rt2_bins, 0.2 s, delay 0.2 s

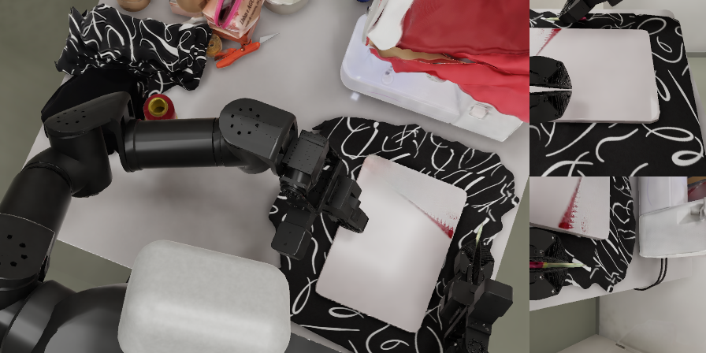R 410 -347 17, 82 9 -56, 11 -99 0, 5. L 332 -135 62, -8 -49 -87, -7 87 -48, 0. Camera 138 -53 1303, 16 8 -98, 46 -89 0

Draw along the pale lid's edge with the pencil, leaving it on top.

0 128 128 133 126 128 130 255 128 128 128 128 128 128 255
